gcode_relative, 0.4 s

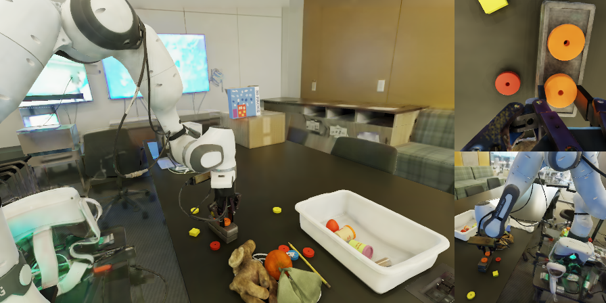R 528 212 71, 0 1 -100, 97 26 0, 34. Camera 262 -432 552, 39 87 -30, 91 -42 -6

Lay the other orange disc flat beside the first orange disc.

G91 G1 X0.0 Y0.0 Z0.0 A0.0 B0.0 C0.0 S0.2
